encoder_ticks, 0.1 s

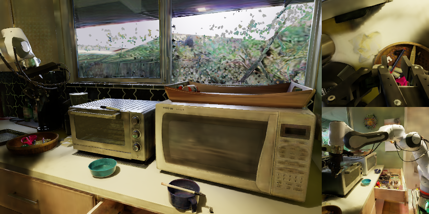R joints 17 24 24 -73 -22 109 -43, 635 386 284, 30 -2 -95, -95 9 -30, 26. Camera 52 -625 438, 85 49 -19, 50 -87 -1
2242,2319,2319,1217,1793,3292,1564,26

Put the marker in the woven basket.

2191,2293,2324,1210,1845,3273,1496,26
